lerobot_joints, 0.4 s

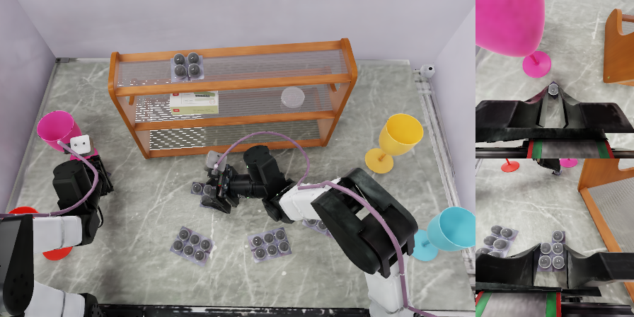R joints 40 122 56 39 -40 -17, 310 81 24, 12 93 -36, 99 -14 -2, 50. L joints 6 94 22 42 -8 -3, 360 364 28, 84 23 -49, 26 -97 0, 23. Camera -4 -7 852, 44 1 -90, 2 -100 -1
{"right_j1.pos": 39.7, "right_j2.pos": 122.2, "right_j3.pos": 55.8, "right_j4.pos": 38.8, "right_j5.pos": -39.9, "right_j6.pos": -16.9, "right_grip.pos": 55, "left_j1.pos": 6.1, "left_j2.pos": 93.7, "left_j3.pos": 21.6, "left_j4.pos": 42.4, "left_j5.pos": -8.3, "left_j6.pos": -2.8, "left_grip.pos": 26}

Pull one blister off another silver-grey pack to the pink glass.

{"right_j1.pos": 39.7, "right_j2.pos": 122.1, "right_j3.pos": 55.8, "right_j4.pos": 38.7, "right_j5.pos": -39.9, "right_j6.pos": -16.9, "right_grip.pos": 49, "left_j1.pos": 6.2, "left_j2.pos": 93.8, "left_j3.pos": 21.3, "left_j4.pos": 43.6, "left_j5.pos": -8.4, "left_j6.pos": -2.7, "left_grip.pos": 20}
